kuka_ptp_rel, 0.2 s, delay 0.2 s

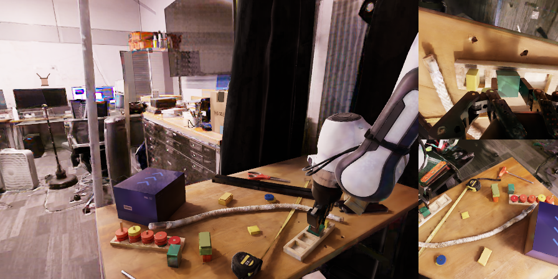R joints -19 -7 -9 -165 -27 169 -1, 365 -168 44, 15 -16 -98, 4 99 -15, 31. Camera 136 475 469, 71 -66 -25, -69 -73 -2

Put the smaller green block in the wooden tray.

PTP_REL {A1 0.98, A2 1.03, A3 -0.48, A4 2.13, A5 5.10, A6 -3.43, A7 -3.96}
GRIP(16.9)
